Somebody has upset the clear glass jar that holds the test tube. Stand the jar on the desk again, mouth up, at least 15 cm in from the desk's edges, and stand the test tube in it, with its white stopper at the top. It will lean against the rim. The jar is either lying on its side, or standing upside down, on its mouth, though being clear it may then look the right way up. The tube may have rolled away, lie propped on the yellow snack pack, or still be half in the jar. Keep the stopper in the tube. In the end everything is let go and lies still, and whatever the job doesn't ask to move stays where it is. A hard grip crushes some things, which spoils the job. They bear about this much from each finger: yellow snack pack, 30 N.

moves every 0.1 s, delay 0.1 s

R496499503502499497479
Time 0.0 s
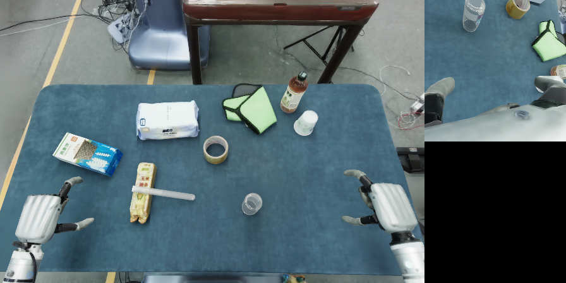C566 R584667287446577535507463593103e611591213 L408671285539578549478456587094e368608208

R491498507504498493479
R484496511507496490494
R480495513509495488500
R478495513509495488500
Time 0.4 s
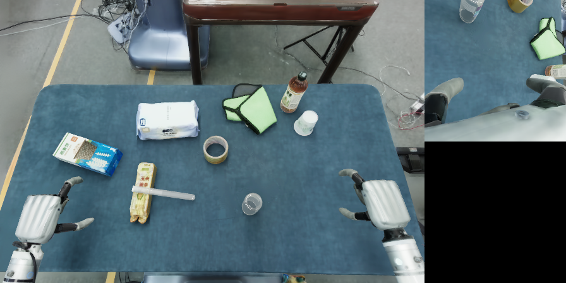C566 R580667290458582539495455589084e611594215 L408671285539578549478456587094e368608208

R477496513509495488500
R478497511510495487500
R478498509510495487500
R478500508509495487500
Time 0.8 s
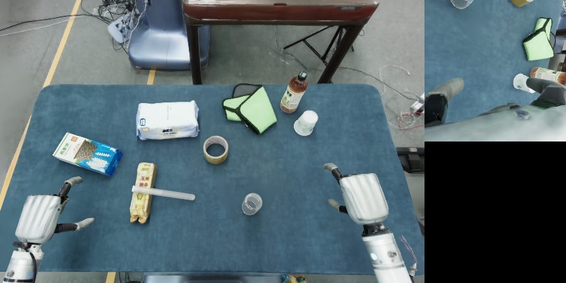C566 R572666295473584547478447582084e610602218 L408671285539578549478456587094e368608208

R478501507509495487500
R479501505510495487500
R480502504510495487500
R479505502509494487500
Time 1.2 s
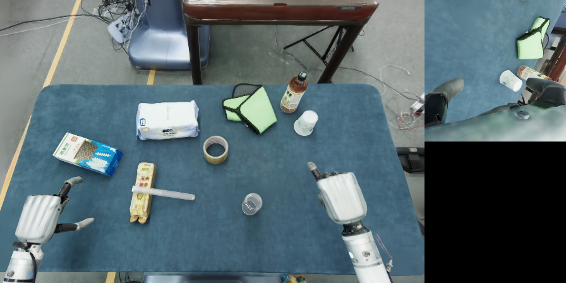C566 R564667297488581557461443572084e608611220 L408671285539578549478456587094e368608208

R479506500509494486500
R479507499509495486500
R479508498509495487500
R479510496508495487500
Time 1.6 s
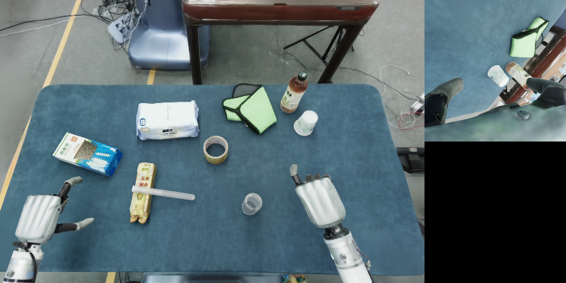C566 R556670297500574567443445561084e605619222 L408671285539578549478456587094e368608208

R480511495509495486500
R479512493509494486500
R479512491509494486500
R480513490509495486500
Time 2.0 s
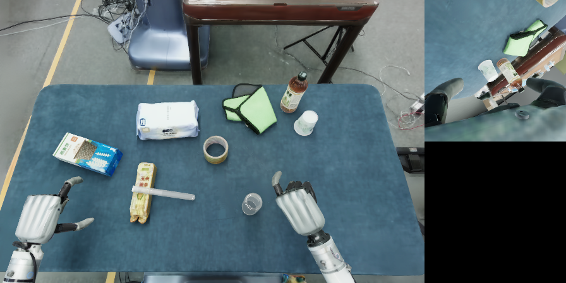C566 R548675294510563577427452549084e601627223 L408671285539578549478456587094e368608208

R480515489508495486500
R480516487508495486500
R480517486509495486500
R480519484509494486500
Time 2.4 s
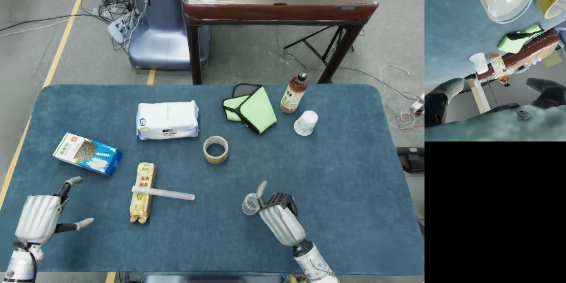C566 R540681290517549585415464538084e596635222 L408671285539578549478456587094e368608208

R481520483508495485500
R481521482508495485500
R480522480508495486500
R482521480508495487500
